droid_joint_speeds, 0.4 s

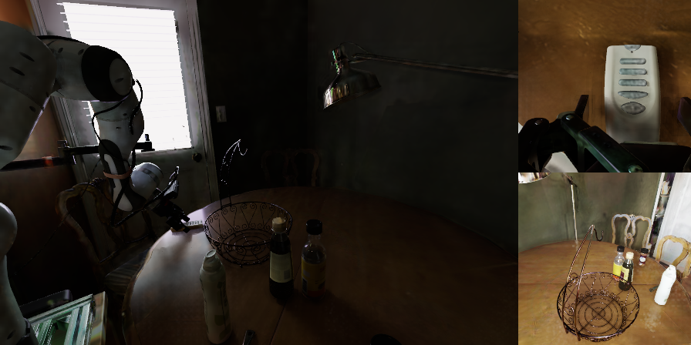R joints 42 35 16 -118 -84 137 -38, 398 456 15, 60 -12 -79, -27 -96 -6, 84. Camera 233 -406 466, 51 82 -27, 84 -54 -5

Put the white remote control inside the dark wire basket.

[0.00, 0.00, 0.00, 0.00, 0.00, 0.00, 0.00, 0.06]
